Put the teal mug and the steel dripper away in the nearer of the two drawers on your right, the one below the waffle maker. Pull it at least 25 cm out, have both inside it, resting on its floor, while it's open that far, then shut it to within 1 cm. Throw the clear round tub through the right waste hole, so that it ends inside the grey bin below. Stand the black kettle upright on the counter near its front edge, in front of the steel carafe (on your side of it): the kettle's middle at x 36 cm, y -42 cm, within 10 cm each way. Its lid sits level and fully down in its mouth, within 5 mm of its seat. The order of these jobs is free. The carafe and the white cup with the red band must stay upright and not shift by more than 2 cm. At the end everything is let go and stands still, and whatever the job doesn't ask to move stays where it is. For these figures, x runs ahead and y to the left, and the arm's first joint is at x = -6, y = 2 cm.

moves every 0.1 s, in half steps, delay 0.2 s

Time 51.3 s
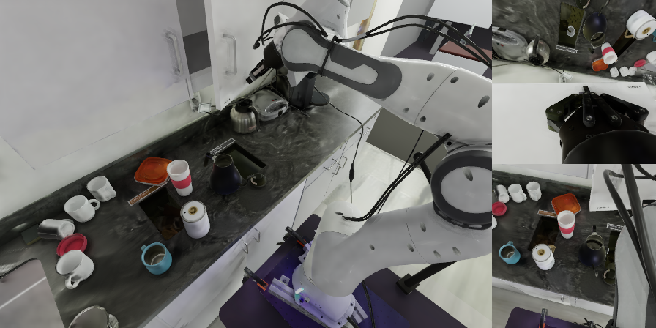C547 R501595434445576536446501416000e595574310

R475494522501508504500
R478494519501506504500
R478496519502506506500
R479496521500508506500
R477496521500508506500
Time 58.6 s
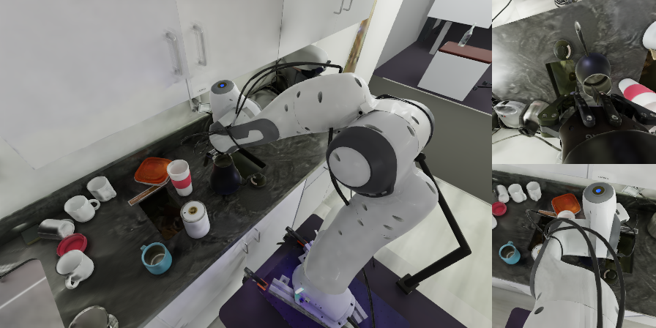C547 R483669422502598522417514446034e556566323

hold
R498522507
R495544512
R496564516
R496578522
R496580524
R497576526
R498552521
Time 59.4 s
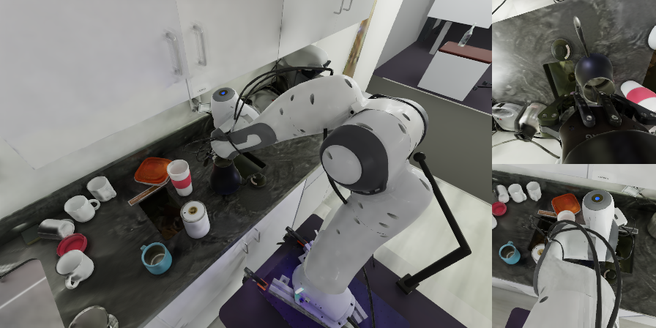C547 R483676423502597522418514445034e553566325

R497532518
R498514513
R497506511
R496504509499500502466
R496504509499500502466
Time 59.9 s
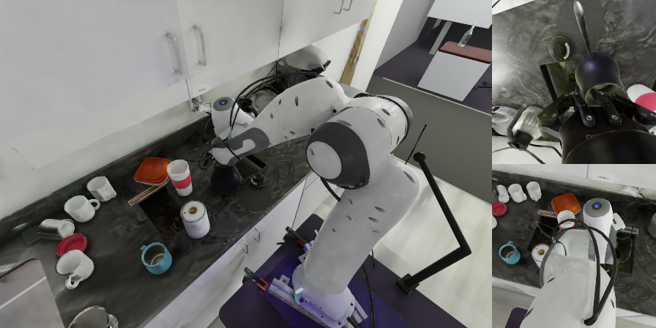C547 R483684424503597522418515445034e548567328

R496504509498500501469
R495504505498498501479
R495504505498498501488
R495502504500496500495
R495502504500498500495
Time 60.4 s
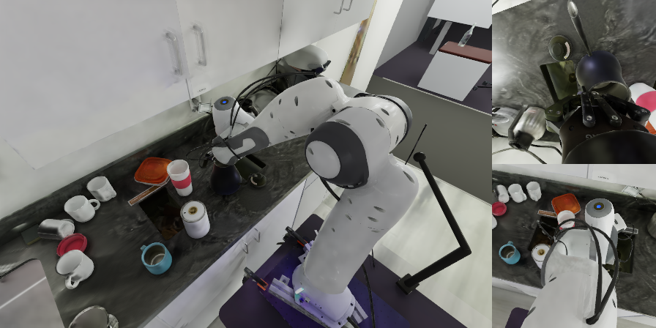C547 R483684425502597522417514446006e548567328

R494502502499498498495
R496502501
R498502501
R498502499
hold
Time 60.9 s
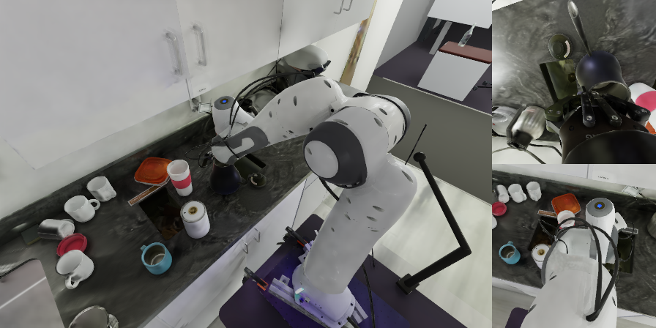C547 R483684426501597522418514445006e548567329

hold
R501502498
R503502497
R503502497
R503502497
R503502497
R503502497
R503502497
R503502497
R503502497
R503502497
R503502497
R503502497
R503502497
R503502497
R503502497
R503502497
R503502497
R503476497
R503450497500502500495
R526420509501510502495
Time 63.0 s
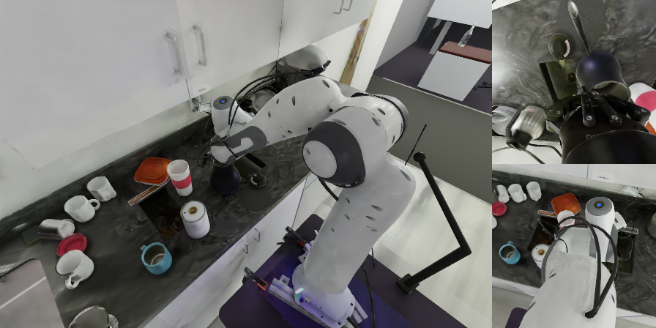C547 R483684426502598522418514445006e548567329

R544390525503516503495
R584374553507532509495
R619368576509546510495
R648384589511566509495
R662404593513578509495
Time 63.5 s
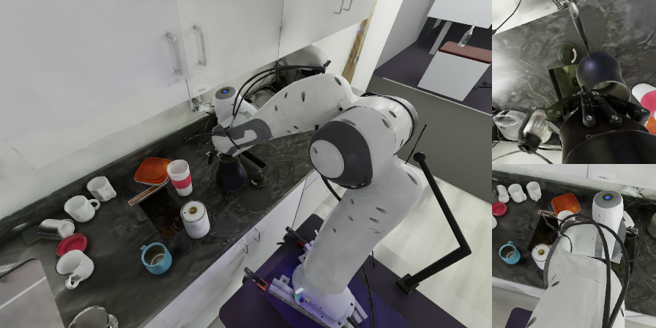C547 R492677427508598517414515451006e551567328

R657428592514588506495
R650446590513594502495
R646464589513596501495
R645480594514598498495
R650502597513594496495
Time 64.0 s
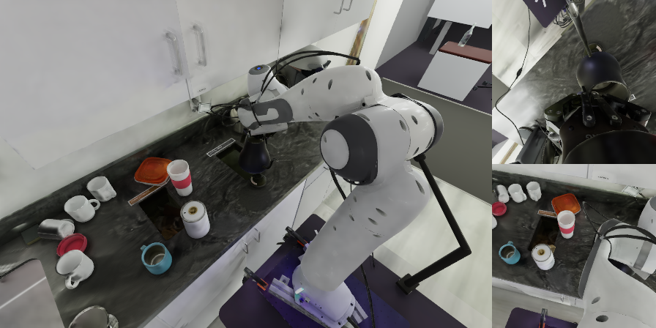C547 R523669440513599511401513498006e557567328

R655516597513590496495
R649518593512574497495
R642512589512562499495
R615486582515544500495
R594464573516532499495
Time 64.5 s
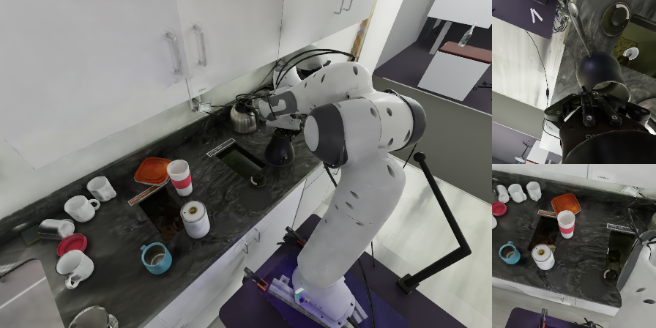C547 R553676450521598502414517549006e553569337

R557470561516522499495
R529486550515516502495
R510498541515512502495
R503504539515508502495
R501500539517506501495
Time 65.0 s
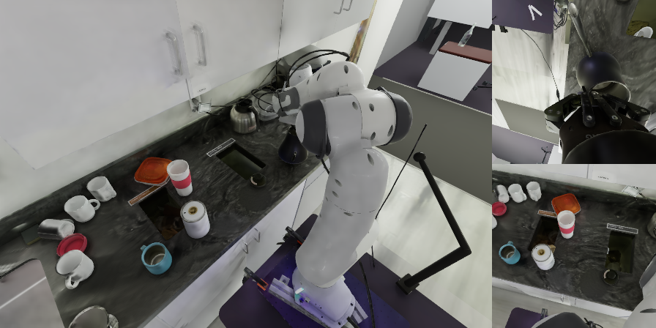C547 R568680455522598498423519561006e551572345

R500496537517506501495
R501496533515506502495
R502502530515506502495
R502500529515506502495
R502498529513506502495
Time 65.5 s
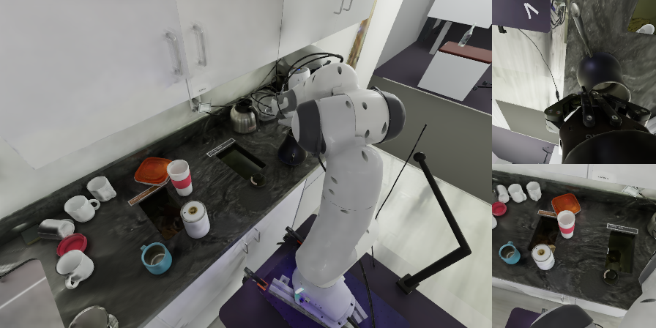C547 R568683457522597498424518562006e550573347

R503498524513506502495
R503496524513504502495
R503496524513504501495
R503496524513504501495
R502496520511504501495
R501494518511504501495
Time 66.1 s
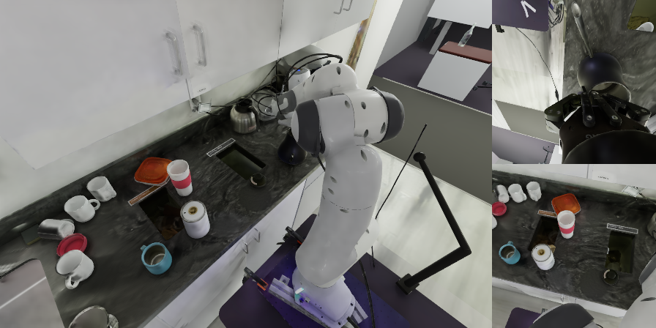C547 R568683458522598500424517563006e550573348

R501494516509502502495
R501494510506502500495
R499494504
R499494502
R498494501
